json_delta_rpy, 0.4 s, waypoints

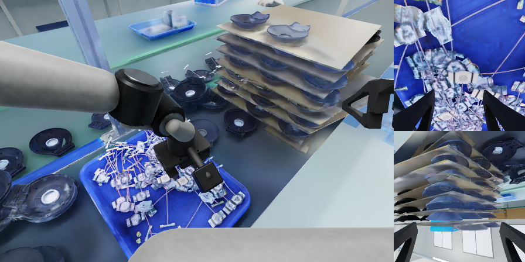R 324 -243 262, 77 4 -63, -3 100 4, 89. L 319 87 72, 0 0 -100, -55 83 0, 52. Base. Camera 64 60 466, 70 -1 -72, 0 -100 0

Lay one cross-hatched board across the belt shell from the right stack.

{"left": {"position": {"x": 0.4, "y": 1.7, "z": -1.8}, "rotation": {"roll": 0.2, "pitch": 0.0, "yaw": 0.4}, "grip": 0.59}}
